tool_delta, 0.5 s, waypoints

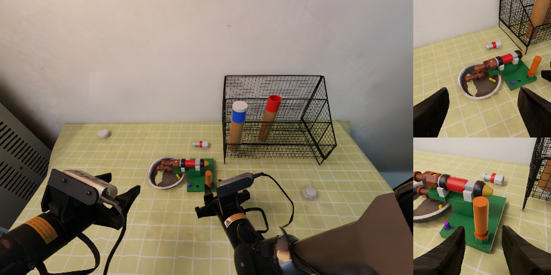R 11 464 245, -31 41 86, 94 0 34, 38. L -193 339 183, 31 49 81, 92 6 -38, 70. Camera 548, -2 73 69, 100 2 0

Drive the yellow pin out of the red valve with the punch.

R498497543504500498486 L500500500500500500501
